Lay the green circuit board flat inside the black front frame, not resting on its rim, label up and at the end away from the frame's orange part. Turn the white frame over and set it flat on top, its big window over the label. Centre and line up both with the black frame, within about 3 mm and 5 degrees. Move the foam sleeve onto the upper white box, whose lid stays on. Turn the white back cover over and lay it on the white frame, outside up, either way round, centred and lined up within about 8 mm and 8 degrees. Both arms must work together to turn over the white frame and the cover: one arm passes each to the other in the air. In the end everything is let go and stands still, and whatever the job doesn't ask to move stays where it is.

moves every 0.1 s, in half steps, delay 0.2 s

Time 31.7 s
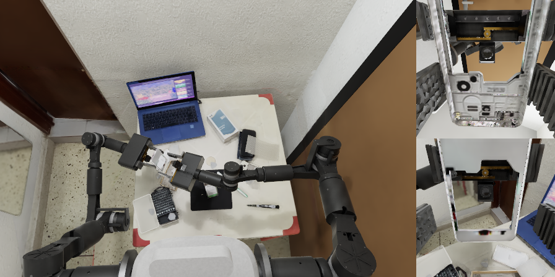C567 R451770342409524535536501593080e603745331 L449762342591478464537500593062e388792284

hold
hold
hold
R500500500500500500470
R500500500500500500470
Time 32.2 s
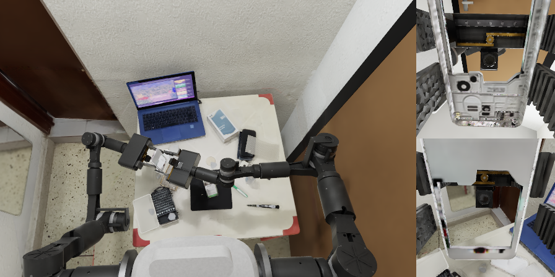C567 R450770343409524534535500593080e601742332 L449762342591478464537500593062e388792284

R500500500500500500485
R500500500500502500489
R500500500500502500489
R500500500500500500489
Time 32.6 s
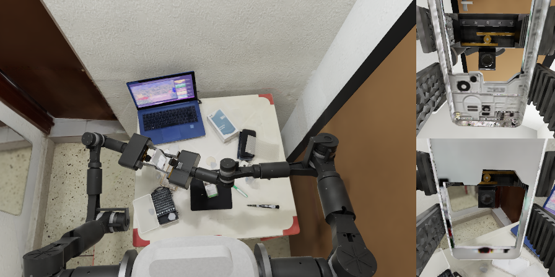C567 R449770342409524534535500594062e600742332 L449762342591478464537500593062e388792284

hold
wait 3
L500500500500500500514
L500500500500500500511
hold
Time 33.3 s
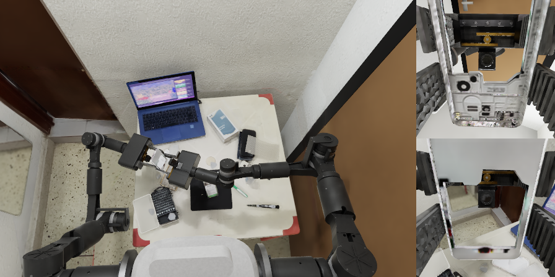C567 R449770342409524534535500594062e600742333 L449762342591478464537500593069e388792284

hold
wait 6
L483506507e487494509
L446514521e465484521
L438514526e460482522
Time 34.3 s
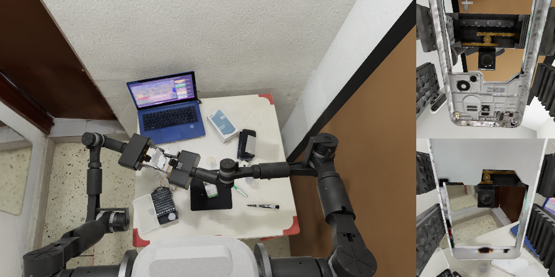C567 R449770342409524534535500594062e600742333 L448762342590478463538500593074e386791285

L466504516e478488514
L491500505
hold
hold
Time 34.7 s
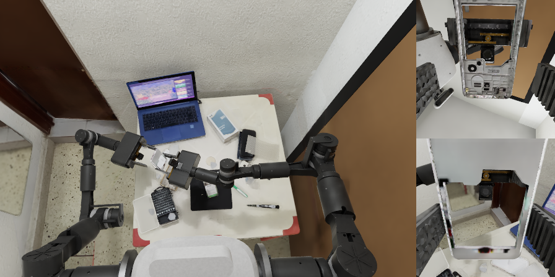C567 R449770342409524534535500594062e600742333 L440764345591478464537500593074e382790287

hold
R502510506496502498490e499498501
R510534520488510492490e496500501
R522564537475522484490e490504498
R536594543466532477490e485508498
R553618541459538469490e482510498
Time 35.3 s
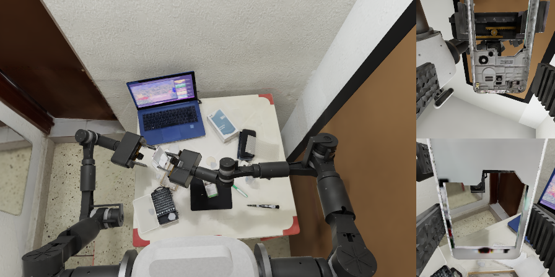C567 R453780349417536541547508588062e599743332 L440764345591478464537500593074e382790287

R568634528452540465490e479510497
R585640508448542460490e478512496
R597638483447542456490e475512496
R605624455446538454490e475512496
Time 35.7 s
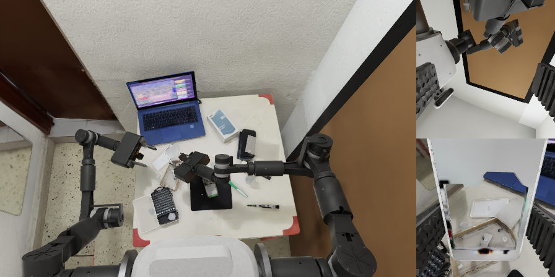C567 R467805354441568544572518567062e595745332 L440764345591478464537500593074e382790287

R606602435446534454490e476512494
R599578425450530456490e478510496
R585552421457524461490e478510496
R569532427464518468490e483508496
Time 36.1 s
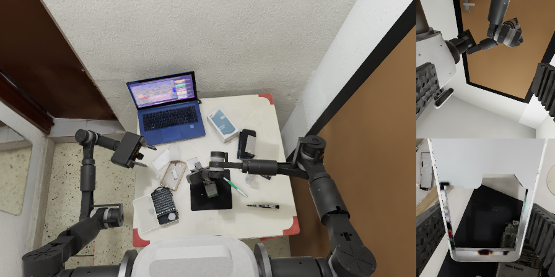C567 R491828341480596521592511538062e591747331 L440764345591478464537500593074e382790287

R551516443473512476490e487506498
R530506468484506485490e493504498
R508502488493502495490e496502498
hold
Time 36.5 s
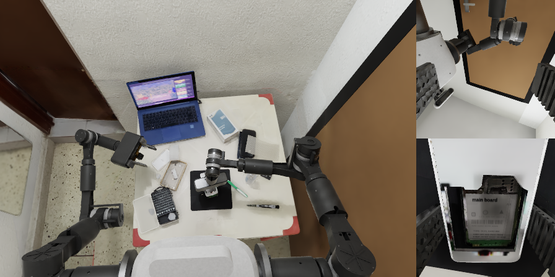C567 R502833329500600502596500528062e588748331 L440764345591478464537500593074e382790287

hold
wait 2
R500508500e501504499
R503520500503498500490e502510496
R503524500e503512495
